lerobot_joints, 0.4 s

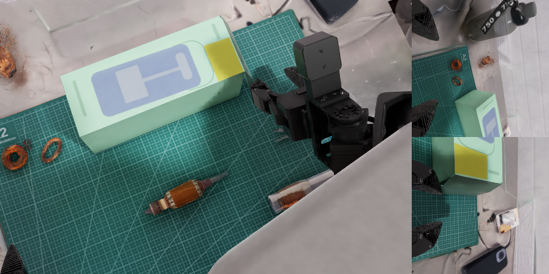R joints 13 -17 13 -139 -54 65 -53, 386 -139 74, 69 2 -73, 3 -100 0, 46. L joints 57 8 49 -160 27 48 -33, 266 341 184, 78 -21 -59, -27 -96 -1, 92. Camera 152 64 826, 23 -8 -97, -33 -94 0
{"right_j1.pos": 12.5, "right_j2.pos": -16.7, "right_j3.pos": 12.9, "right_j4.pos": -139.2, "right_j5.pos": -54.2, "right_j6.pos": 65.4, "right_j7.pos": -52.9, "right_grip.pos": 49, "left_j1.pos": 56.9, "left_j2.pos": 7.6, "left_j3.pos": 49.1, "left_j4.pos": -160.3, "left_j5.pos": 27.0, "left_j6.pos": 47.9, "left_j7.pos": -33.2, "left_grip.pos": 100}

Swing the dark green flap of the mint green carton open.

{"right_j1.pos": 16.1, "right_j2.pos": -25.2, "right_j3.pos": 18.1, "right_j4.pos": -137.3, "right_j5.pos": -45.9, "right_j6.pos": 54.2, "right_j7.pos": -42.0, "right_grip.pos": 48, "left_j1.pos": 56.9, "left_j2.pos": 7.6, "left_j3.pos": 49.1, "left_j4.pos": -160.3, "left_j5.pos": 27.0, "left_j6.pos": 47.9, "left_j7.pos": -33.2, "left_grip.pos": 100}
